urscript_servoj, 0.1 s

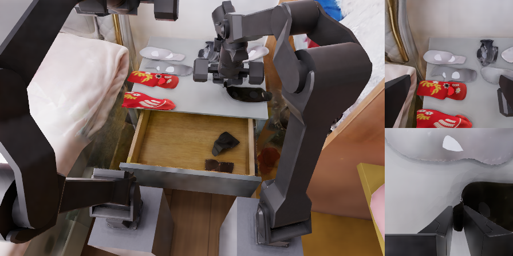R joints 18 109 73 -38 5 15, 390 -46 370, 29 1 -96, 4 -100 0, 7. L joints 0 70 74 -45 0 0, 349 161 611, 75 -1 -66, -1 -100 0, 86. Camera -108 0 879, 55 6 -84, 11 -99 0
servoj([0.3182, 1.9037, 1.2793, -0.6614, 0.0801, 0.2654]) # right
rq_move(235) # right
servoj([0.0027, 1.2185, 1.2865, -0.7881, 0.0074, 0.0044]) # left
rq_move(0) # left

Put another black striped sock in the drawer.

servoj([0.3726, 1.7319, 1.2321, -0.8090, 0.0639, 0.3823]) # right
rq_move(255) # right
